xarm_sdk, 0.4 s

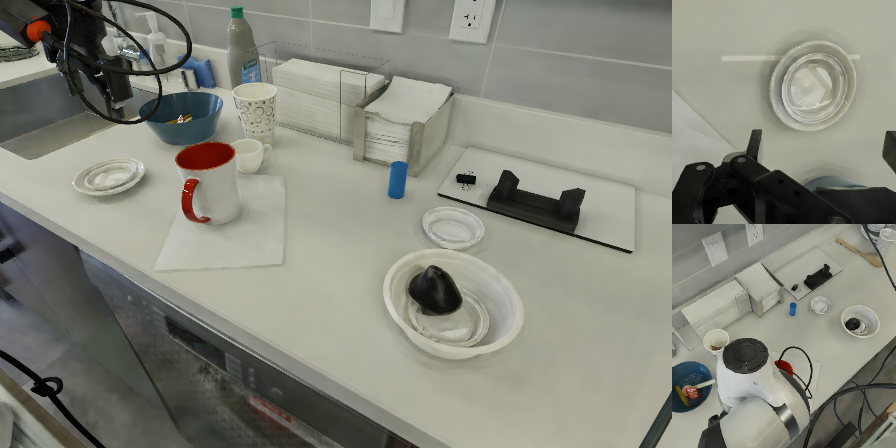R 386 198 158, 0 24 -97, -1 97 24, 88. Camera 84 -421 396, 66 41 -63, 52 -85 0
arm.set_servo_cartesian([386.4, 197.7, 158.2, 166.0, 0.1, -179.7])
arm.set_gripper_position(849)

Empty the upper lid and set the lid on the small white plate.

arm.set_servo_cartesian([387.8, 198.3, 156.7, 165.9, -0.2, -179.6])
arm.set_gripper_position(846)
